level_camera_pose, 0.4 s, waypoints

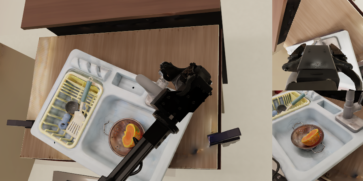R -111 596 177, -40 86 33, 49 50 -71, 51. Camera 779, -30 92 25, 95 31 0
R472649294460586533549550429051

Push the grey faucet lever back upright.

R474650292460586531549549428052
